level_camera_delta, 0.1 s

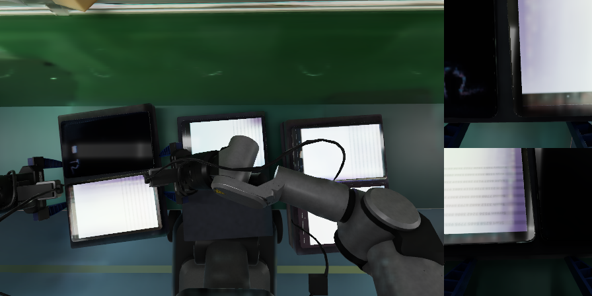R -170 675 -48, -71 70 -9, -13 0 99, 100. L -460 675 -78, 29 96 4, 13 0 -99, 99. Camera 734, -1 100 4, 100 1 0

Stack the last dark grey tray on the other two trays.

R536472494501500501500 L567482501501501491501
